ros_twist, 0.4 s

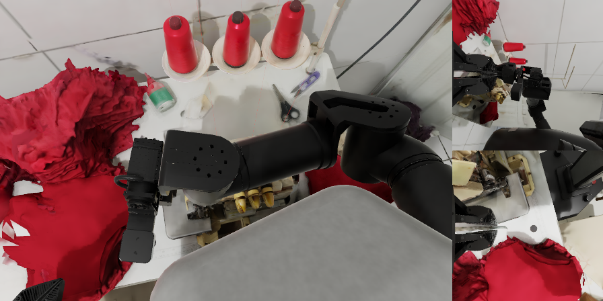R 282 163 143, 0 16 -99, 27 95 15, 7. L 148 291 324, 64 -76 -9, -77 -64 0, 0. Camera 148 31 856, 29 -6 -95, -19 -98 0

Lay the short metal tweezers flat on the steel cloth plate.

right_twist: {linear: {x: -0.005, y: -0.035, z: -0.032}, angular: {x: -0.32, y: -0.05, z: -0.09}}
right_gripper: {position: 0.000}
left_twist: {linear: {x: 0.000, y: 0.000, z: 0.000}, angular: {x: 0.00, y: 0.00, z: 0.00}}
left_gripper: {position: 0.000}
